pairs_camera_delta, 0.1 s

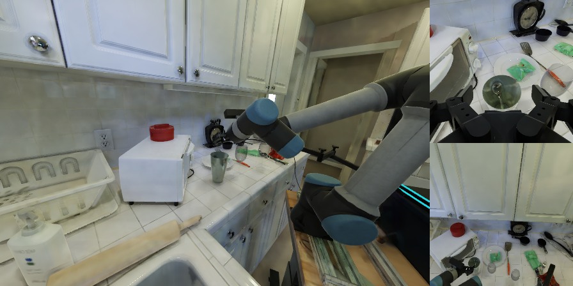R 47 -4 658, -30 29 91, 94 -5 33, 84. Camera 429, 6 -95 -31

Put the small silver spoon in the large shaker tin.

position x=+6 y=-18 z=-21 rotation rx=+0.3 ry=-0.1 rz=+0.4 grip=+1
